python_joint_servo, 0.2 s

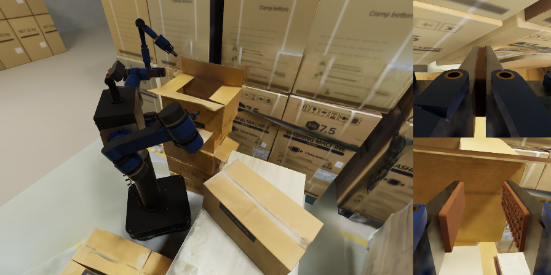R joints 25 51 -138 23 71 100, 361 -6 505, 74 64 -20, 67 -73 14, 29. L joints -97 -37 -99 112 -134 141, 334 679 636, 70 -6 -71, 53 -62 58, 0. Camera 195 -957 1150, 18 73 -66, 97 -24 0
right.servo_j([0.438, 0.895, -2.415, 0.405, 1.244, 1.739])
right.gripper.move(0.029)
left.servo_j([-1.697, -0.642, -1.724, 1.963, -2.346, 2.463])
left.gripper.move(0.000)

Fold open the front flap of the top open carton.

right.servo_j([0.419, 0.913, -2.371, 0.400, 1.208, 1.722])
right.gripper.move(0.000)
left.servo_j([-1.626, -0.611, -1.688, 1.930, -2.318, 2.455])
